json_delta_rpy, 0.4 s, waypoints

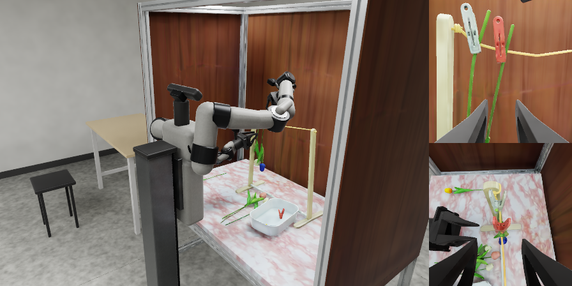R 602 29 515, 9 70 -71, 99 -12 0, 43. L 545 81 369, 91 -23 34, -24 -97 0, 27. Base. Camera -650 -967 895, 62 71 -34, 75 -66 0

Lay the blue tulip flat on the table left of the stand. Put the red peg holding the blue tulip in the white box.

{"right": {"position": {"x": 3.1, "y": 7.8, "z": -7.9}, "rotation": {"roll": -0.1, "pitch": -1.3, "yaw": -2.3}, "grip": 0.50}, "left": {"position": {"x": 12.0, "y": 0.2, "z": -8.9}, "rotation": {"roll": 5.4, "pitch": -0.4, "yaw": 2.5}, "grip": 0.31}}
